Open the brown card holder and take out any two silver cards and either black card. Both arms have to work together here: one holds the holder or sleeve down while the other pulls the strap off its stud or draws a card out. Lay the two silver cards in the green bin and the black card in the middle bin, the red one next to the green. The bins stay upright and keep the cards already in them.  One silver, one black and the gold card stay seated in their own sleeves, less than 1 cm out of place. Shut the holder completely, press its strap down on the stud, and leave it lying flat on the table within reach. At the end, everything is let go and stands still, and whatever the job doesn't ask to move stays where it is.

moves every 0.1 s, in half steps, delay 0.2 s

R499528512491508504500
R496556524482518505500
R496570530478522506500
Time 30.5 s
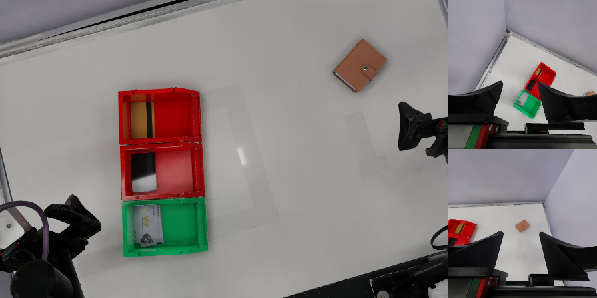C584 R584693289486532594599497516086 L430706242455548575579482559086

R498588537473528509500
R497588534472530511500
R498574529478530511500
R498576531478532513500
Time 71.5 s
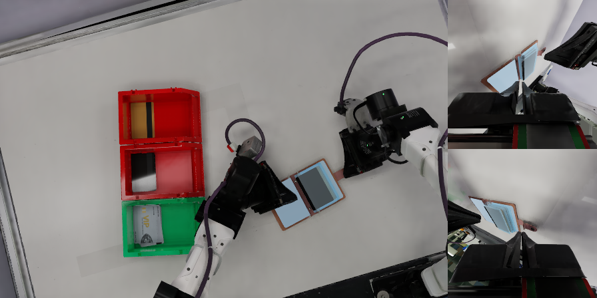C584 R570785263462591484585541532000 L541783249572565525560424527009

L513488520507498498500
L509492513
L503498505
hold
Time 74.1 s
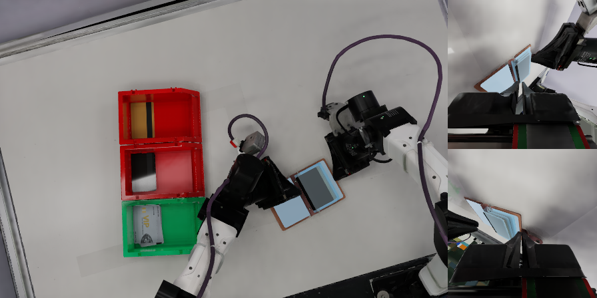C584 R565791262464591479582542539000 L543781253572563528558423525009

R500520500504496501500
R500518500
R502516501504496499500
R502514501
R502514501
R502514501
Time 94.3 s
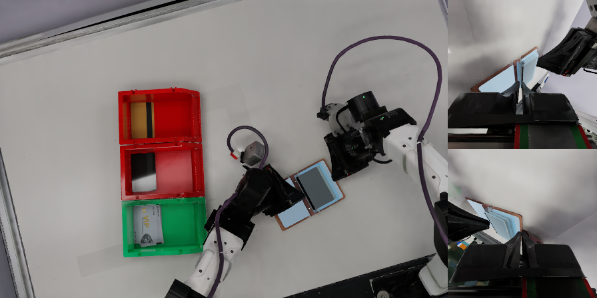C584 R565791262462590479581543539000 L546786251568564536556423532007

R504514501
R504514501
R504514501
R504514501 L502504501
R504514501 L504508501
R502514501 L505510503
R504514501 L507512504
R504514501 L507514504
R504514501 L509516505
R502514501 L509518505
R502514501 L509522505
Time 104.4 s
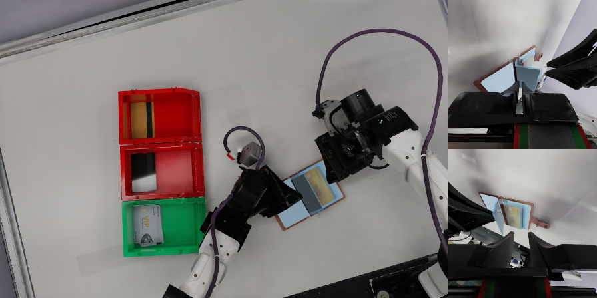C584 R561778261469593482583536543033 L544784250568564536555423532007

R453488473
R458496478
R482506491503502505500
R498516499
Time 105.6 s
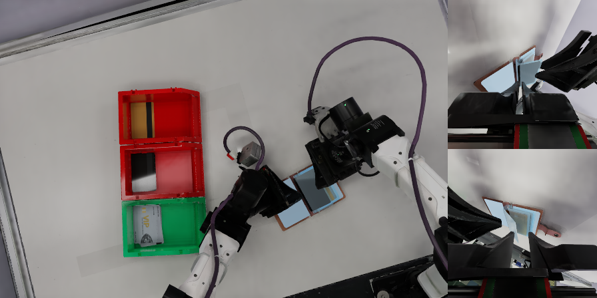C584 R558784259467593482584538540033 L544784250568564536555423532007

R516524502502492501500
R516524500500494500500
R516524496
R512522495
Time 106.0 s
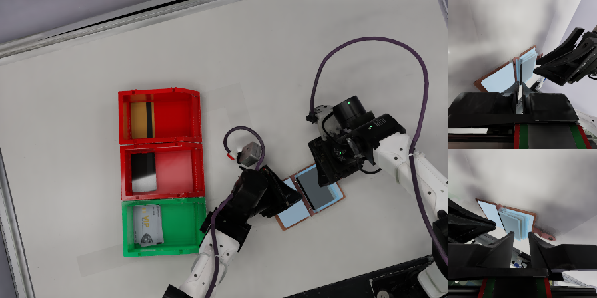C584 R559787260467593483583538541033 L544784250568564536555423532007

R510522494
R510524494
R510526494
R508526492
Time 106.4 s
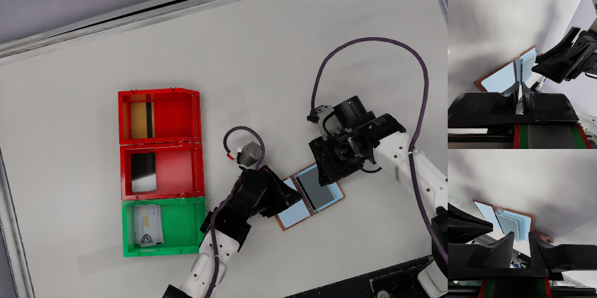C584 R560788260467593483583538541033 L544784250568564536555423532007

R510526492
R511524491498494499500
R511524491499494498500
R511524491499494498500
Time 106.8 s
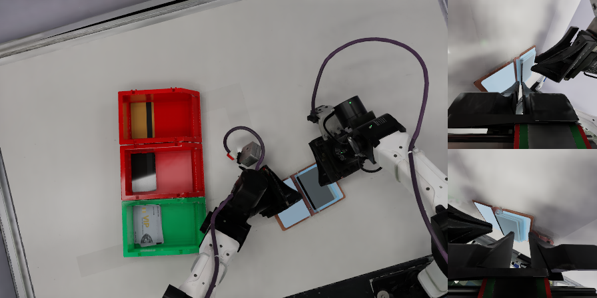C584 R560789260466592482583538541033 L544784250568564536555423532007

R511524491499494498500
R511524491499494498500
R511522491499494496500
R510522492500494494500
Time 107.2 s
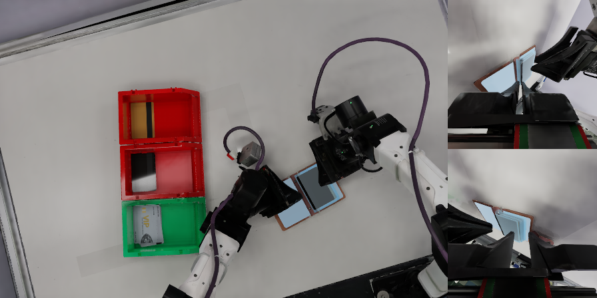C584 R560789260464592482582540541033 L544784250568564536555423532007

R512520493500494492500
R512520493500494492500
R512522493500496492500
R512522493500496492500
R512520493500496492500
R512520493500496492500
R512520493500496492500
R512520493500496492500
R512520493500496492500 L503502503
R512520493500496492500 L509506505
R512520493500496492500 L512508508
R512520493500496492500 L516510510
R512520493500496492500 L517508513
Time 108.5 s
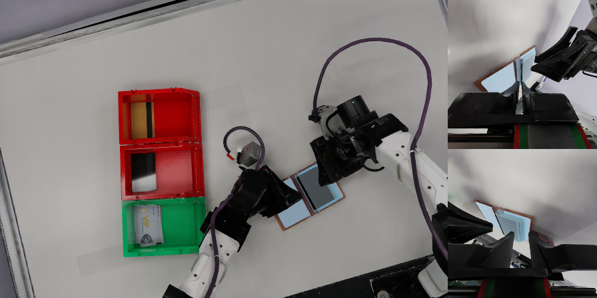C584 R560789260463591482582541540034 L544784250568564536555423532007

R512520493500496492500 L521504514
R512520493500496492500 L521502516
R512522493500496492500 L523504515
R512520493500496492500 L520502512
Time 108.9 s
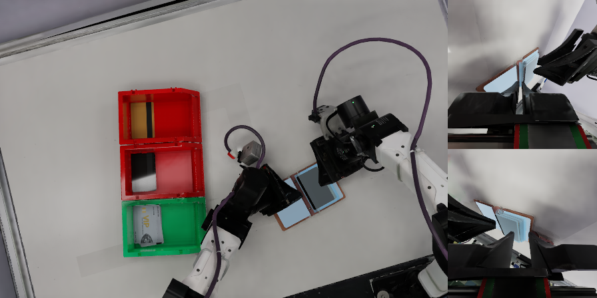C584 R560789260463591482582541540034 L545787251568564535556423532007

R512520493500496492500 L518498509
R512520493500496492500 L517494507
R512520493500496492500 L517494507
R512522493500496492500 L515494506
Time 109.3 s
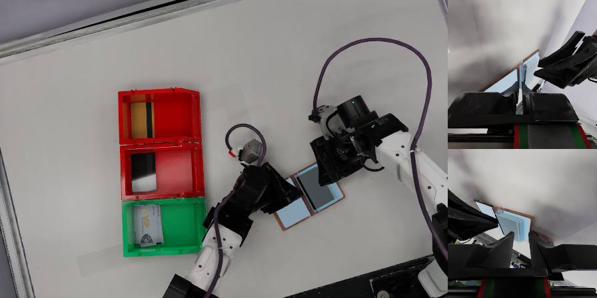C584 R560789260463591482582541540034 L545788252568564535555423532007

R512520493500496492500 L515496504
R512520493500496492500 L514496504
R512520493500496492500 L507500504
R512522493500496492500 L501502504
R512520493500496492500 L497502503
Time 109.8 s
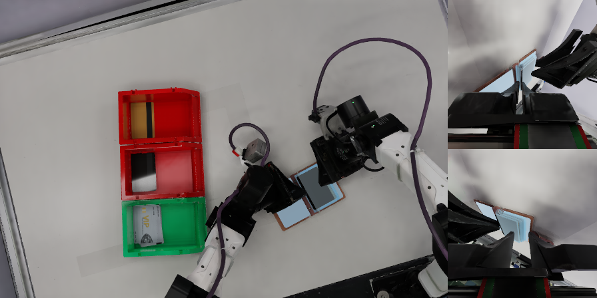C584 R560789260463591482582541540034 L547787252569563536555423531007

R512520493500496492500
R512520493500496492500
R512522493500496492500
R512520493500496492500
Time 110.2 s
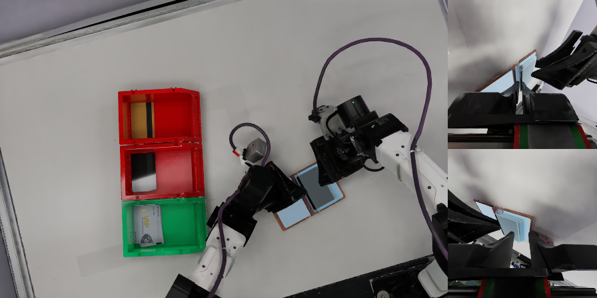C584 R560789260463591482582541540034 L548787253568564536555423532007

R512520493500496492500 L500500500
R512520493500496492500 L502500501
R512520493500496492500
R512520493500496492500
R512520493500496492500
R512520493500496492500
R512520493500496492500
R512520493500496492500
R512520493500496492500
R512520493500496492500
R512520493500496492500
R512520493500496492500
R512520493500496492500
R512522493500496492500
R512520493500496492500
R512520493500496492500 L500500500500500500495
R512520493500496492500 L500500500500500500495
R512522493500496492500
R512520493500496492500
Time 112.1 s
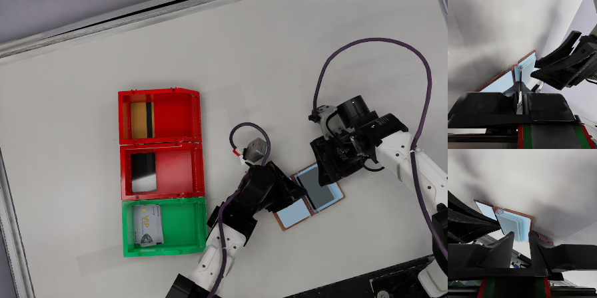C584 R560789260463591482582541540034 L548787253568563536555423532003

R512520493500496492500
R512520493500496492500
R512520493500496492500
R512520493500496492500
R512520493500496492500
R512520493500496492500
R512520493500496492500
R512520493500496492500
R512520493500496492500
R512520493500496492500
R512520493500496492500
R512520493500496492500
R512520493500496492500
R512520493500496492500
R512520493500496492500
R512520493500496492500 L497502497501500498500
R512520493500496492500 L493502496503500495500
R512520493500496492500 L489502495504498493500
R512520493500496492500 L486502492505498491500
R512520493500496492500 L480502490505500489500
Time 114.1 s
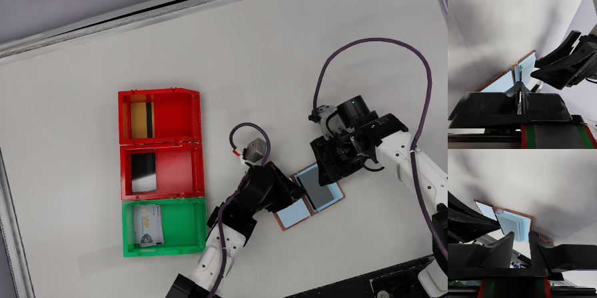C584 R560789260463591482582541540034 L548787253569562537554422531002

R512520493500496492500 L479502486504500486500
R512520493500496492500 L478502484504502486500
R512520493500496492500 L474502483502502486500
R512520493500496492500 L472500482502504486500
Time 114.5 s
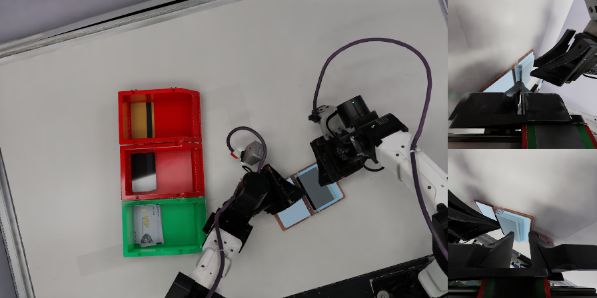C584 R560789260463591482582541540034 L547787252572556541549417527001

R512520493500496492500 L471500484502504486500
R512522493500496492500 L476500487501504490500
R514520493500496492500 L480502488500504494500
R514520493501496490500 L486502492499504496500
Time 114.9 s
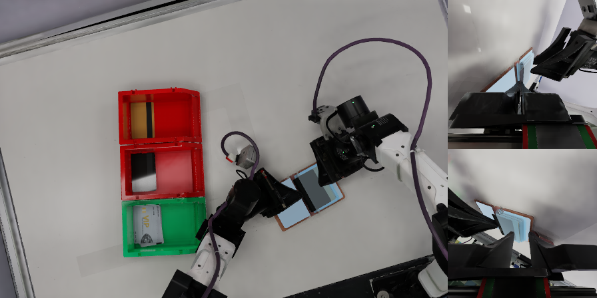C584 R559789260462591481581542540034 L545787251575551543544414525001

R514520493501496490500 L486500492
R514520493501496490500 L488500492
R514520493501496490500 L488500492
R514520493501496490500 L489500493
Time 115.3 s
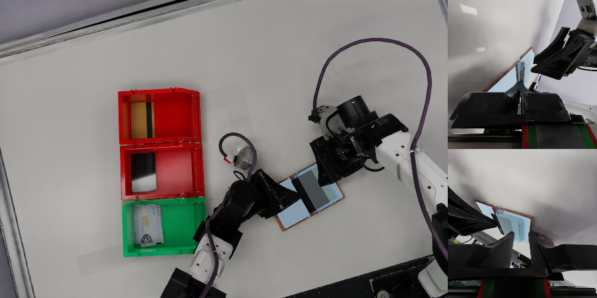C584 R559789260462591481581542540034 L545787251576549543543413524001

R514520493501496490500 L493500494
R514520493501496490500 L495500495
R514520493501496490500 L497500497
R514520493501496490500
